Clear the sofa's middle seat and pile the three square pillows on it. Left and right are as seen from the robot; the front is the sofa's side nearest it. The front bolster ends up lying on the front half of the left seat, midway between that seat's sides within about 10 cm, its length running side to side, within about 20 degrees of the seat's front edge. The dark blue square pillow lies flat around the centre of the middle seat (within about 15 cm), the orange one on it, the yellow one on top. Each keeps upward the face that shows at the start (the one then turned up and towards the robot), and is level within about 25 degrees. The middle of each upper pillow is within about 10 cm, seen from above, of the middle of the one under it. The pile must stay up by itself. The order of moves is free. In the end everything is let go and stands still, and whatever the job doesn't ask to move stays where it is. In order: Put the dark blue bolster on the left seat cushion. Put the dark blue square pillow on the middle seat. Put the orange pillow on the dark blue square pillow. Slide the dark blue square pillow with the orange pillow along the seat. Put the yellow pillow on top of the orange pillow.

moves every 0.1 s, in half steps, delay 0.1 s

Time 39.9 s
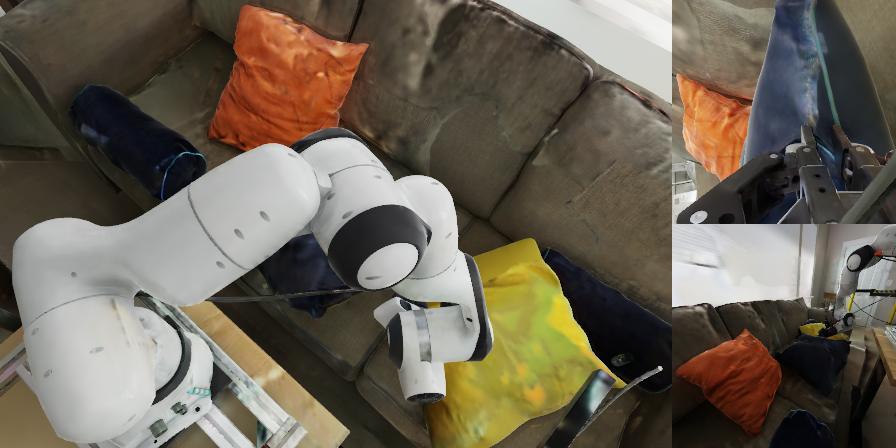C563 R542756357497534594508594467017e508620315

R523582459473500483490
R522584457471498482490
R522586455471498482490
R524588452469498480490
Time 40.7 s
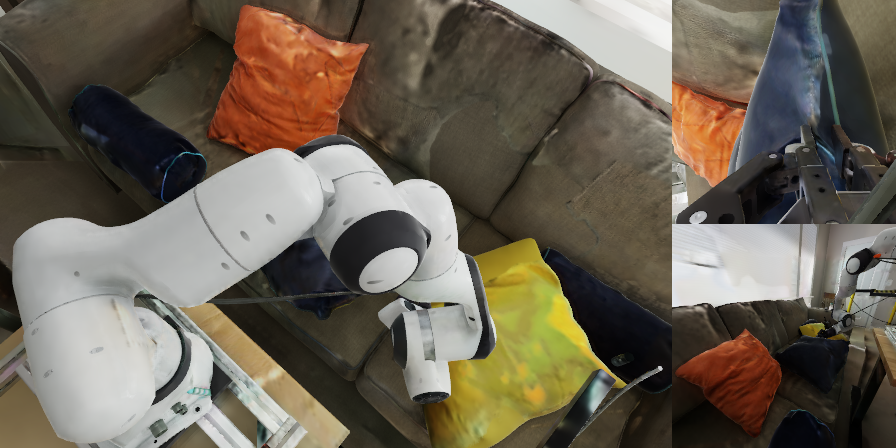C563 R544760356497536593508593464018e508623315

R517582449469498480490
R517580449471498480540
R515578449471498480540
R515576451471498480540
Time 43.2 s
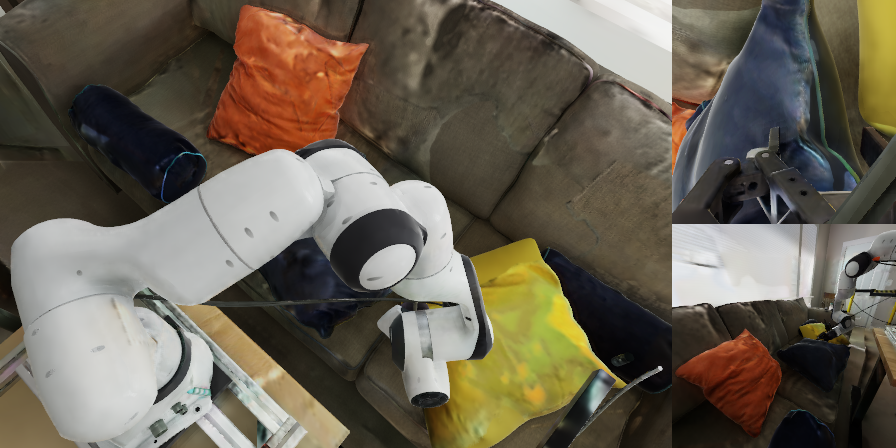C563 R547771350500549587517586452062e508626317

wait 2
R498492472
R498484444
R498482442
R495448436
R490418441502494500500
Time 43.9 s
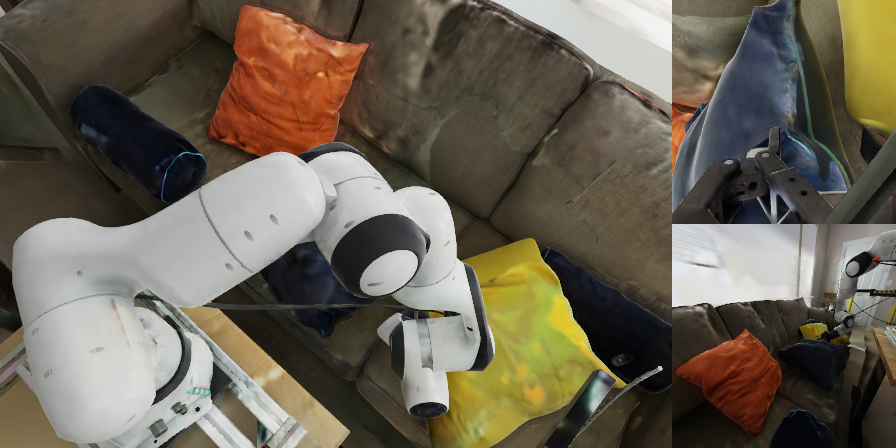C563 R548769343503549587515586451062e508623314

R462396477497496492495
R439386510494502485495
R415400540491504479489e454360533
R407422555487508476492e445372540
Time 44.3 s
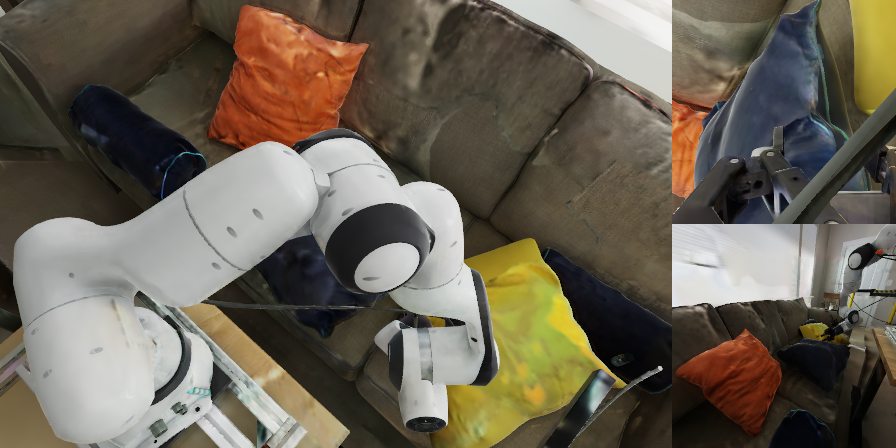C563 R545758340506548587518585451055e507614314

R405442560484510474495
R427460542485508480500
R437466541481504480500
R448470546477500481500
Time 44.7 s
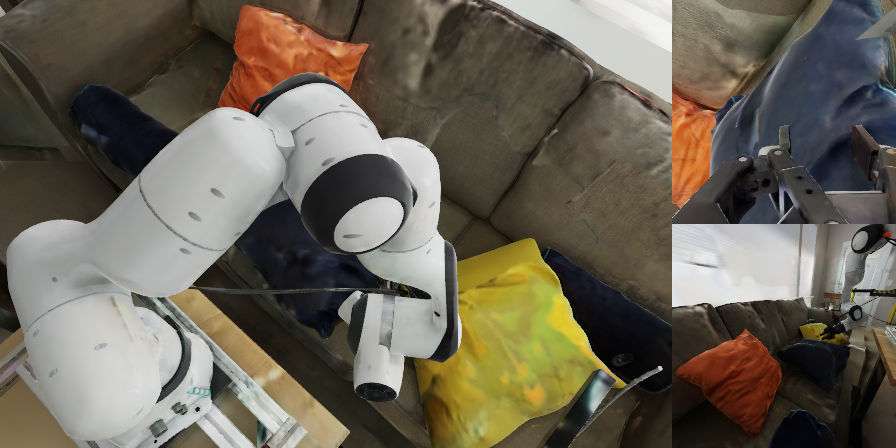C563 R532750349516551585524581447048e501600319

R451468557475500479500
R460472550480498485500
R464474558476492487500
R470478563474490487500
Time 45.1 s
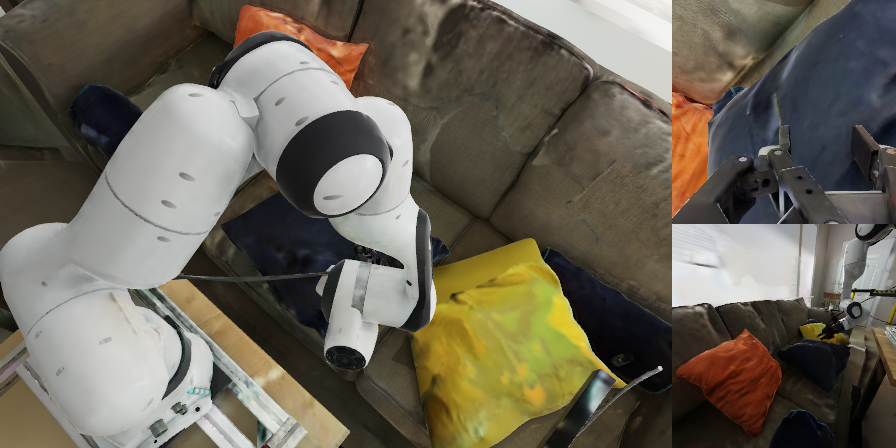C563 R525747357520557580530574440048e493592324

R474478574472488488500
R479482566477488491500
R484484573477484493500
R494490575475482493500
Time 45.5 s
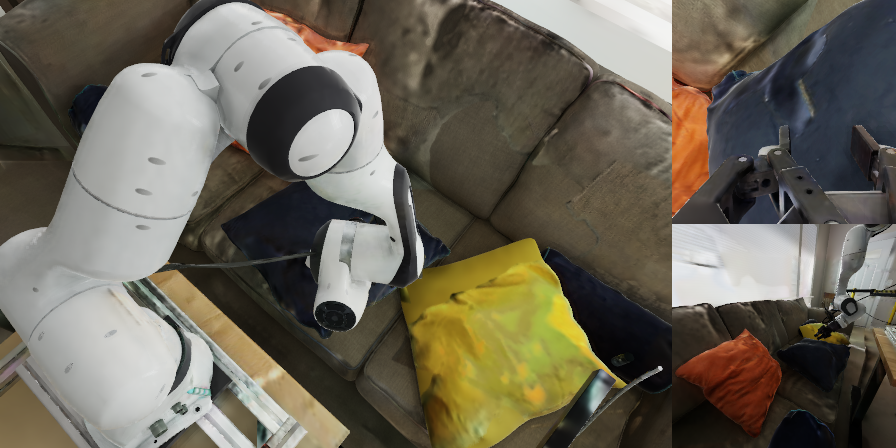C563 R519744367518565574536565434049e485585329

R503494582473480496500
R511498595473478498500e466502533
R512502603474474502500e472512534
R516504599475474506500
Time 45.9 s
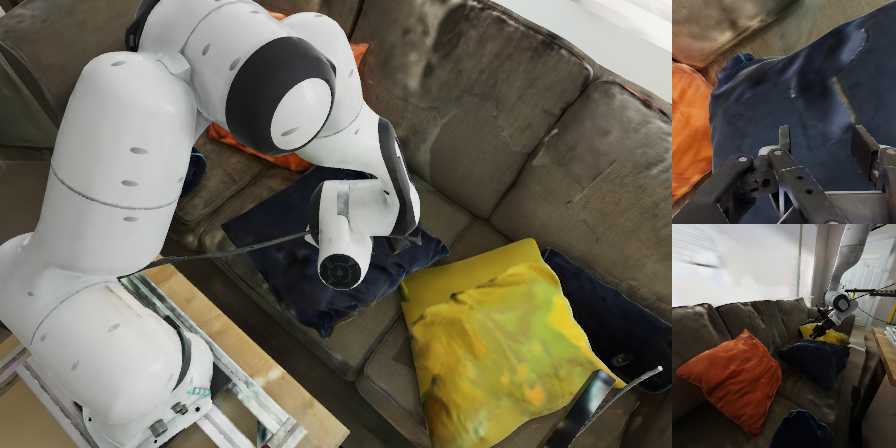C563 R517742378512573567545556431049e478583333

R524510598477472507500
R526518597477470509500
R527526589481472509500
R529534591481470509500
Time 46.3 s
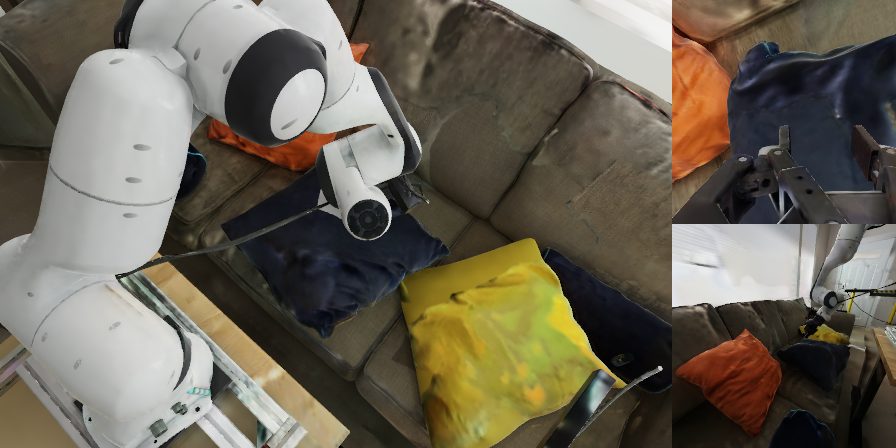C563 R518740391499579561554552433049e476584336

R529540595483468508500
R528542589485470508500
R529542595489470510500
R528542599491468511500
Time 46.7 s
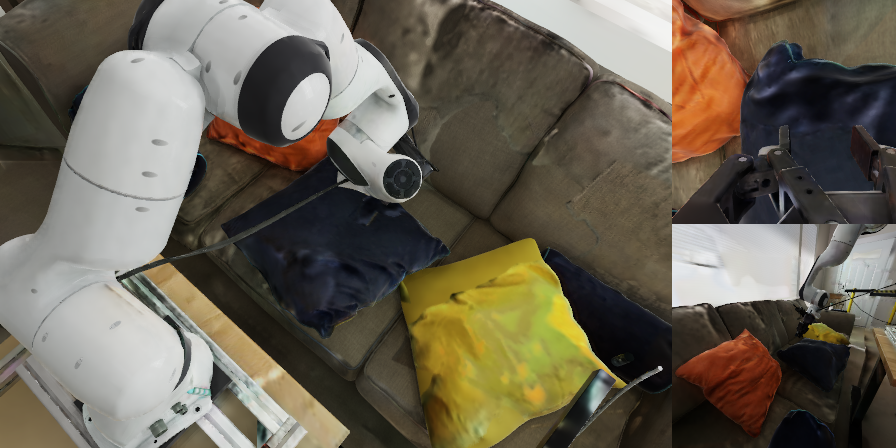C563 R521741403486583555562550440049e477589339

R525542591494468513500
R527542591498466512500
R525544595502464514500
R522542584502466512500
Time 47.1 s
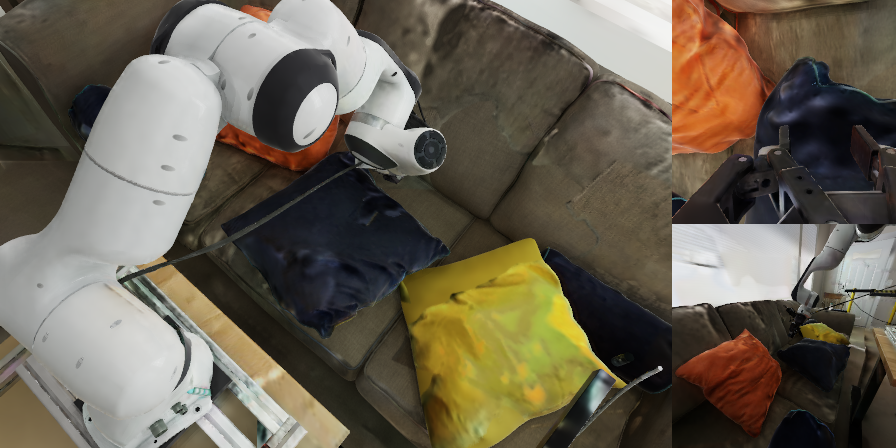C563 R523742416473582551568553450049e479597343

R521542590510466511500
R519542592517464510500
R514538571515472508500
R512538569521470505500
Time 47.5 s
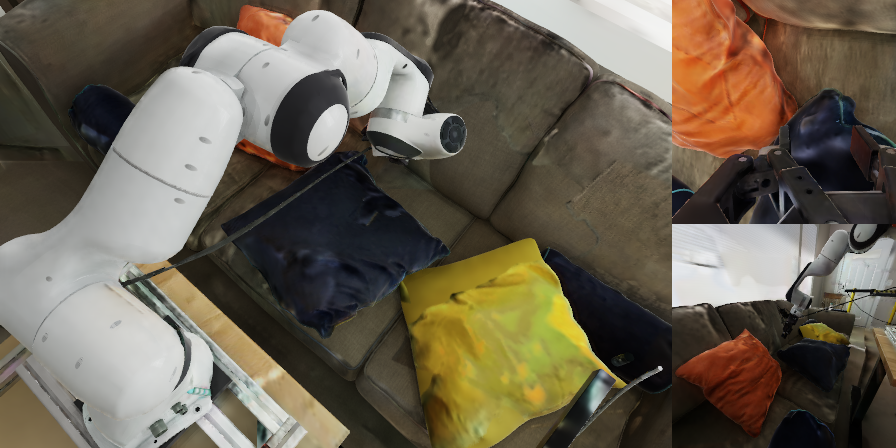C563 R526743429462577552572559464049e482609345

R504534570529468504500
R496528573540468500500
R492526570546472498500
R484522563550476495500
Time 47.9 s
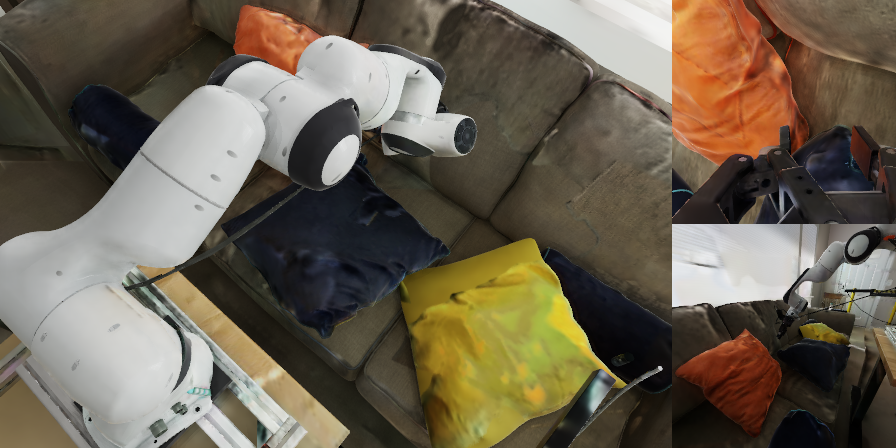C563 R527744438455569557575564482049e486619344

R478516560554480495500
R473512552555486492500
R472508546555490490500
R469506539555494488500
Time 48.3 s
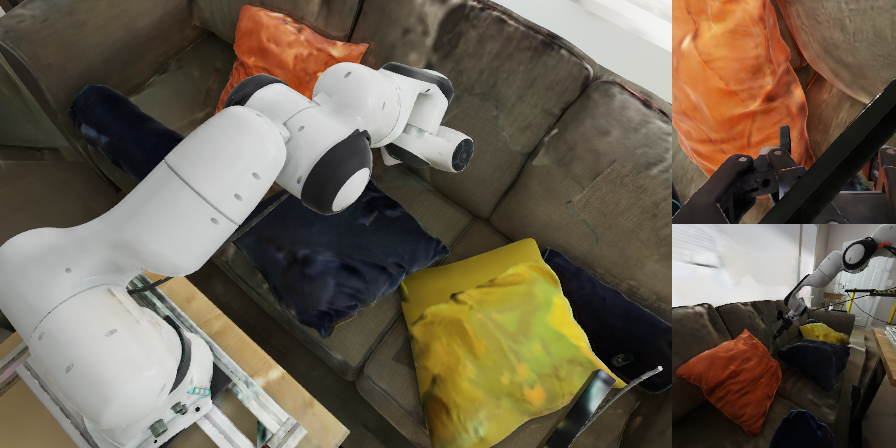C563 R525744445453555569578562504049e490627341

R466504533555496488500
R464506529555498488500e524554472
R461508526553498489500e520560473
R463514527539498493500
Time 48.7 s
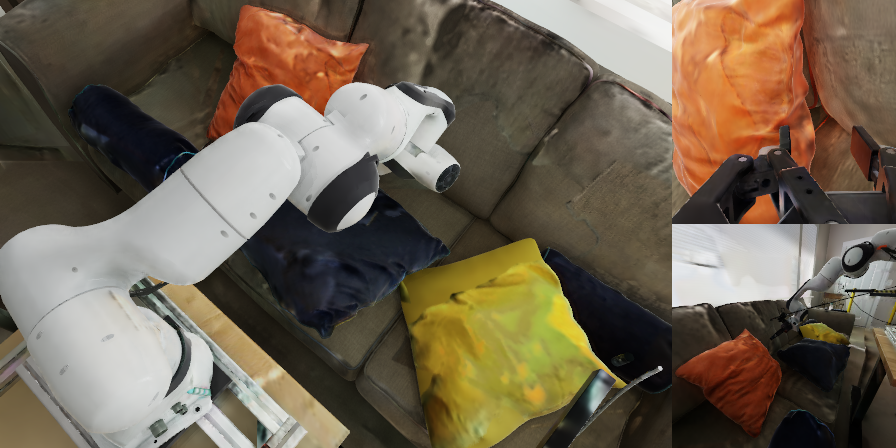C563 R522743451456538581583553520049e493631338

R467520527524498497500
R470524530512498500500
R472522532506498501500
R476524530
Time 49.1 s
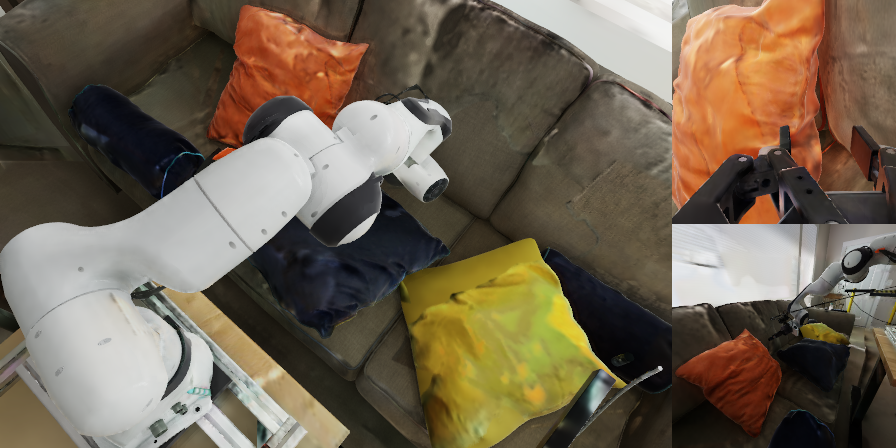C563 R519742454457529585584548526049e495634336

R477528525
R477532523
R477534523
R479536521
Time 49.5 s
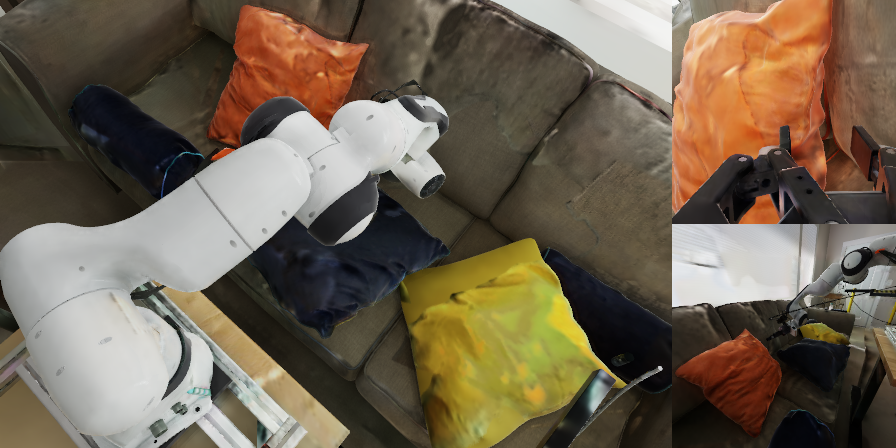C563 R517742457456527586584547528049e494636337

R482536515
R485534510
R489534508
R489532508
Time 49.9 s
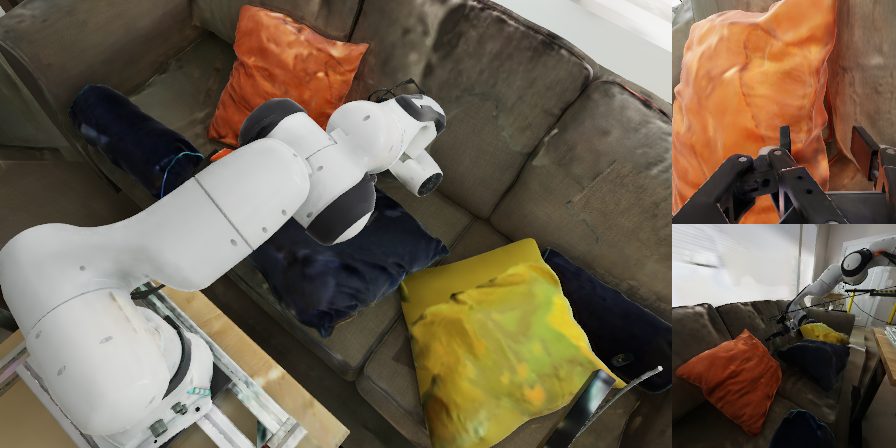C563 R516742458456527586584547528049e493638338

R489532506
R489530506
R492522503
R498514502
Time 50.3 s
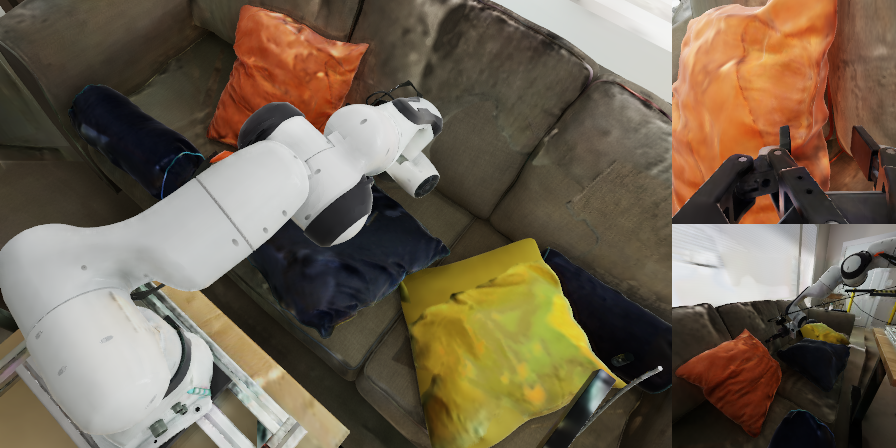C563 R515745459456527586584547528049e492640338

R504504499
R506498499
R504496497
R499496496
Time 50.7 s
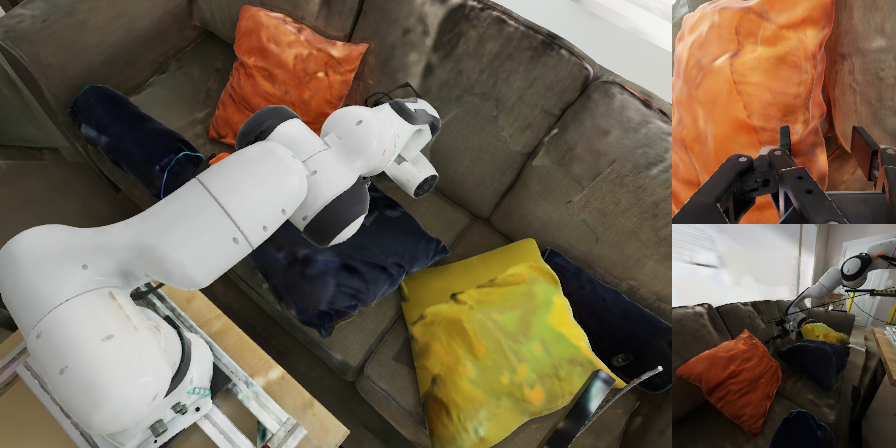C563 R515747460456527586584547528049e491642339

R497498496
R495498497
R495498497
R495498497
R495498497
R495498497
R495498497
R497496496
R498496498
